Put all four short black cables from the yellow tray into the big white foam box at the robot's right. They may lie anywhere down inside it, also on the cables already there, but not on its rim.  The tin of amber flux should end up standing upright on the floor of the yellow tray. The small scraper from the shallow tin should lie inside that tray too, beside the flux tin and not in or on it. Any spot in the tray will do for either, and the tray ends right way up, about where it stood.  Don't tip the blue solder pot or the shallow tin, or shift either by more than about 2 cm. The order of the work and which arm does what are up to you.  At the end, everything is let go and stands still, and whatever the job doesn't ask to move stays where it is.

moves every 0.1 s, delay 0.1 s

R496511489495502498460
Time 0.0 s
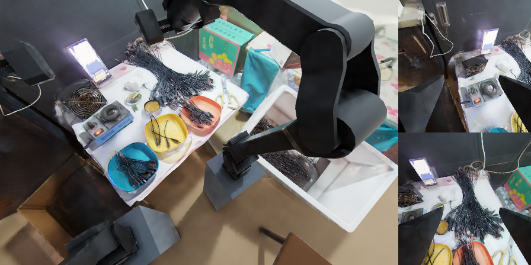C560 R483556368457565563582499557087 L404554319459562567585499553086

R493521477490504495460
R489535463484506492460
R486543455481508491477
R484547450479508490500
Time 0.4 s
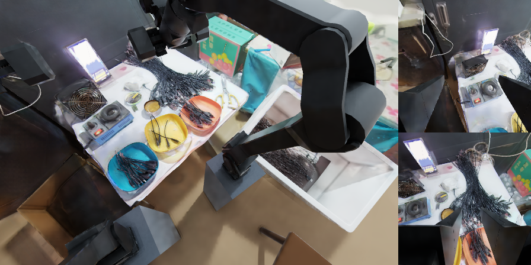C560 R479568355469580552586501550029 L404554319459562567585499553086

R484547450479509490500
R485546450479509490500
R485547450478509490500
R485547451479509490500
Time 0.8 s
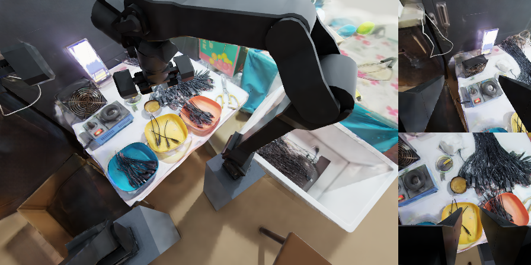C560 R472587335486594530592501539026 L404554319459562567585499553086

R485547452479508491500
R489543462482507492500
R493539472485506493500
R496528483489504495500
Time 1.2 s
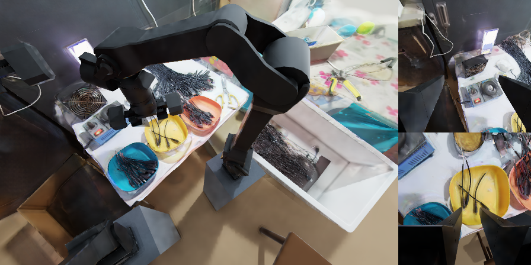C560 R468604319499600506596499529026 L404554319459562567585499553086

R498520489492503497500
R499510495496502499500
R500504499
hold
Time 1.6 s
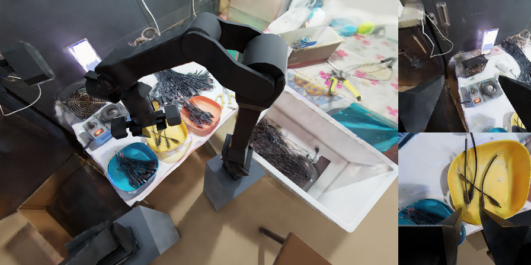C560 R467610316502600499596498527026 L404554319459562567585499553086

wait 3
R500512500500498500500
R500524499500497500500
R500526499
R500521500500498500500
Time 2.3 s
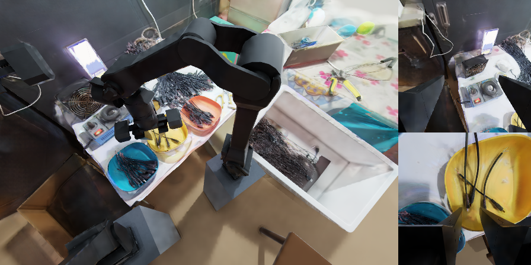C560 R468617316502600499596498529026 L404554319459562567585499553086

R500517500
R500516500
R500511500500500499491
R500506500500500500491
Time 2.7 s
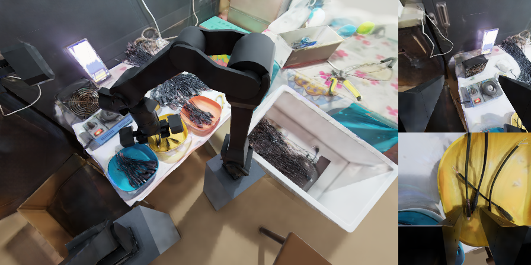C560 R468622316502600499595498530020 L404554319459562567585499553086

R501503500500501500481
R501501500500500500484
R500501501500500499489
R501501500500500499490
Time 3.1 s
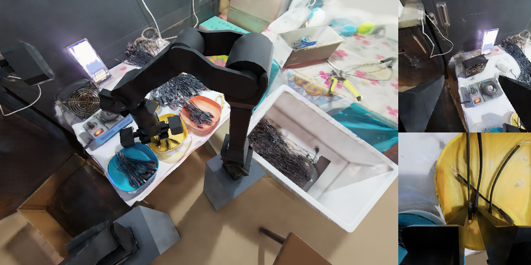C560 R468623316502600499595499530010 L404554319459562567585499553086

R500500500500500500490
hold
R501495500
R500488500
R499476500
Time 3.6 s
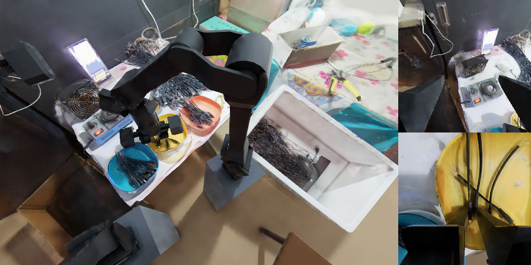C560 R468621316502600499595498530010 L404554319459562567585499553086

R500468501
R500465501
R499467500
R499481500
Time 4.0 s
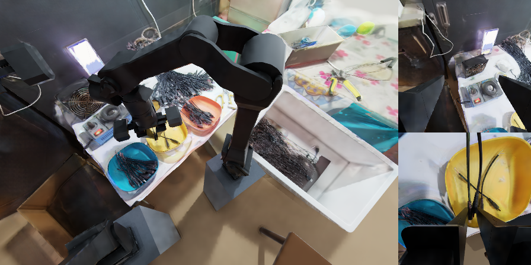C560 R468609316503600499595498530010 L404554319459562567585499553086

R499493500
hold
hold
R514498510
R529497519500498500491
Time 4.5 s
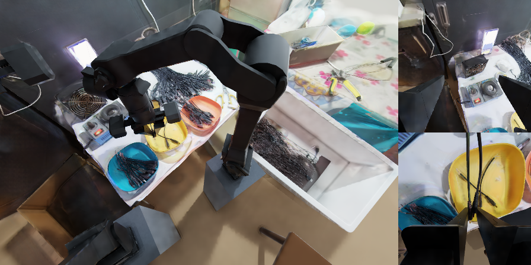C560 R469607317502600499596498530010 L404554319459562567585499553086

R547496530500496500491
R557495536500495500491
R561495539500495500491
R562495539500495500491
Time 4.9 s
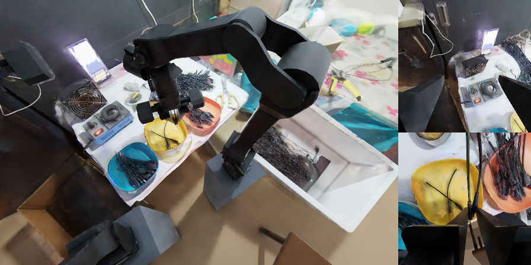C560 R490605331502600498594499535010 L404554319459562567585499553086

R564495535500495500491
R566496532501495500491
R568497524501494501491
R571498519500494500491
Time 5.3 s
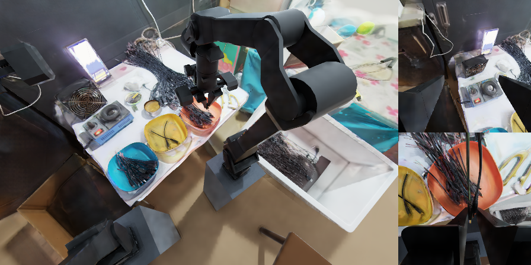C560 R517603343501600498591500541010 L404554319459562567585499553086

R572499511500495500491
R573500505500495500491
R574502497500495500491
R572502491500494500491
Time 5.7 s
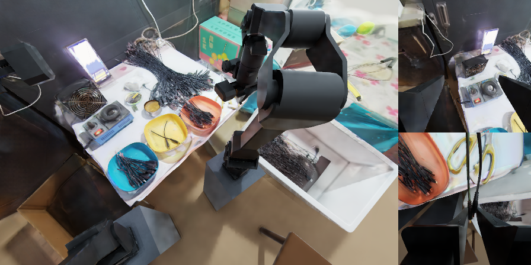C560 R546604345500600497588502547010 L404554319459562567585499553086

R572503486501495500491
R572504483501495500491
R571504481500495500491
R571504482500494500491
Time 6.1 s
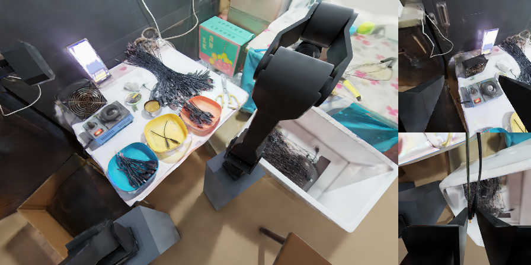C560 R575606338499600497585503553010 L404554319459562567585499553086

R570511482500494500491
R568518482500495500491
R555537484500496499491
R543553486
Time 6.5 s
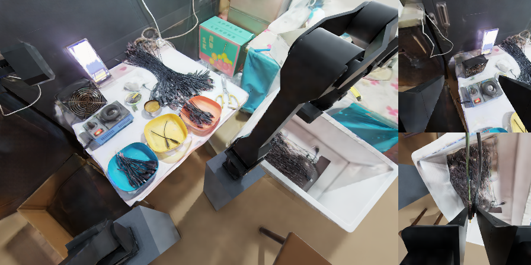C560 R600614331498600497581503559010 L404555319459562567585499553086

R525566490
R516570492
R510572495
R509572494
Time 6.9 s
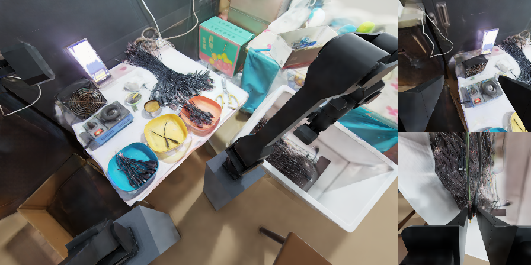C560 R607642327498600498581503559010 L404555319459562567585499553086

R509569495
R509565495
R508552496
R506540497
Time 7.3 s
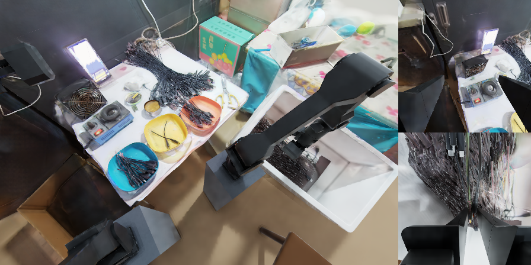C560 R610668325498600498581503559010 L404555319459562567585499553086

R505524499
R503515499
R503505500
R502501500
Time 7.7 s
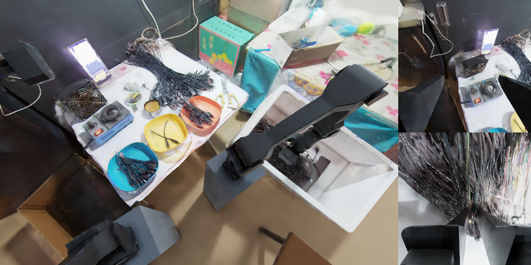C560 R610675324498600498581503559010 L404555319459562567585499553086

hold
hold
hold
R501499501500500500519
R501499500500500500519
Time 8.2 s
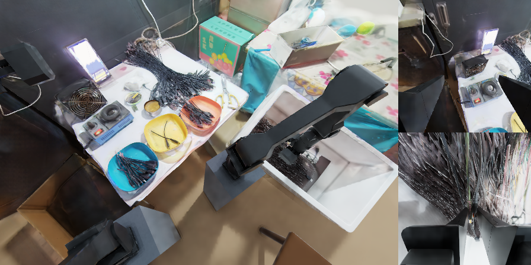C560 R610675324498600498581503559011 L404555319459562567585499553086

R498484501500500500517
R495468502
R493448504500499500500
R492436505
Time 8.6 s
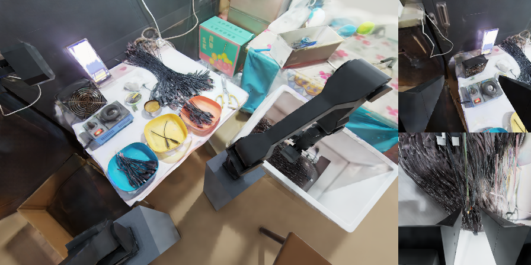C560 R610663325499600498580502560027 L404555319459562567585499553086

R491430506500499500500
R491430505500499501500
R492430505
R491430506500499500500
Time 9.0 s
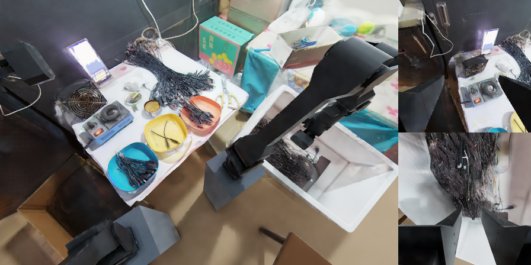C560 R607635327498600497579504561027 L404555319459562567585499553086

R482433508500499499521
R472436511500498500521
R456452513500498501509
R444466516
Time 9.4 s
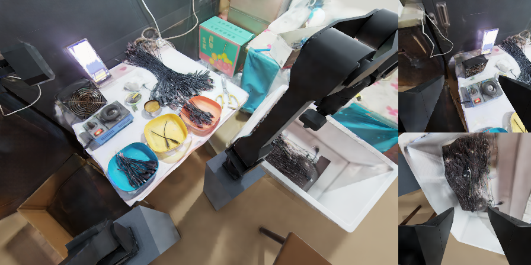C560 R597611332498600497578503563048 L404555319459562567585499553086

R436483517
R433491518500499500500
R432496518
R431496517
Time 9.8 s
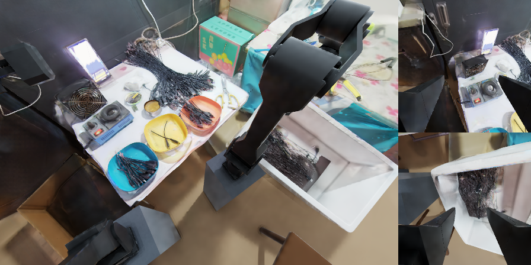C560 R571605340499600497577503564048 L404555319459562567585499553086

R431496515500499500500
R431496514
R431498507500499500500
R430499502
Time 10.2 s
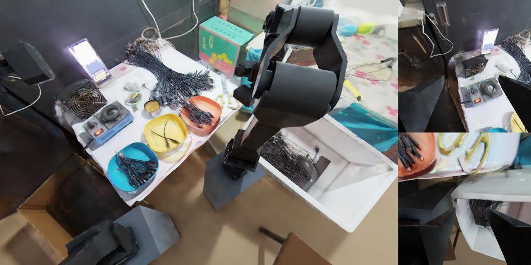C560 R543604346501600497576501565048 L404555319459562567585499553086

R431500493500499500500
R431501487
R433503478500499500500
R435504472
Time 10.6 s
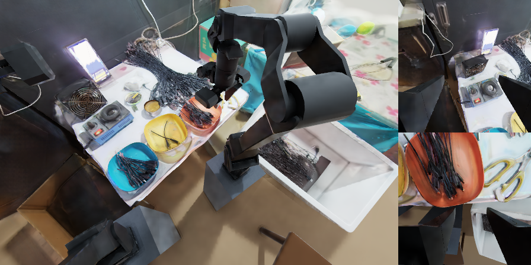C560 R516604341502600498575500567048 L404555319459562567585499553086

R440506465500499500500
R442507461
R448508460499499500500
R451507462
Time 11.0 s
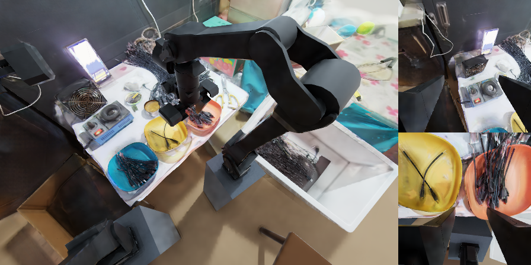C560 R492607327502600499574499568048 L404555319459562567585499553086

R461505469
R469504475500499500500
R481502485
R489501491
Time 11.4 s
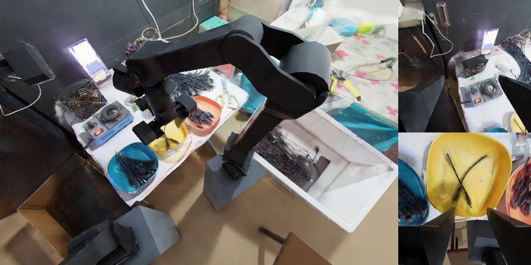C560 R479609317503600499572499569048 L404555319459562567585499553086

R496500497
R499500498
hold
hold
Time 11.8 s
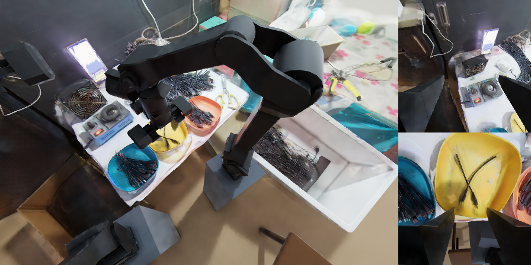C560 R478609316503600499573499569048 L404555319459562567585499553086

R501513499
R503525497
R503527497
R502523497
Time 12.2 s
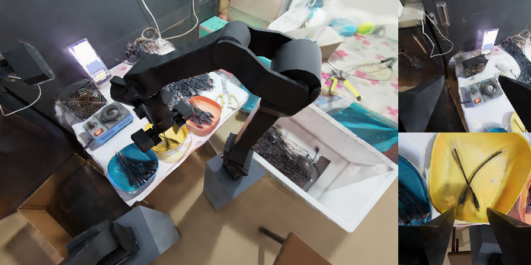C560 R479616315503600499573499569048 L404555319459562567585499553086

R501518499
R501517499
R501510499500500500494
R500505500500500500494
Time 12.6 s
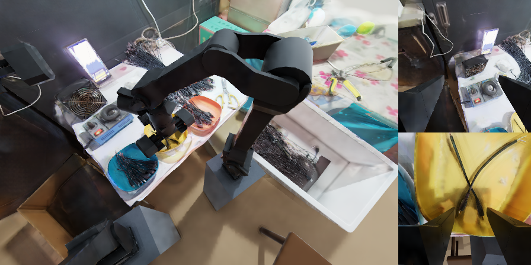C560 R479622315502600499573499569044 L404555319459562567585499553086

R500502500500500500460
R501501499500500500461
R501500499500500500472
R500500500500500500489
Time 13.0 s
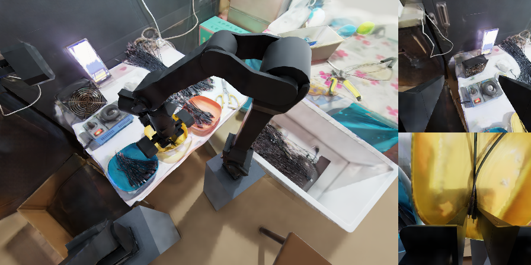C560 R479623315502600499573499569011 L404555319459562567585499553086

R500500500500500500489
R500500500500500500489
R500494500
R500488500
R499476500
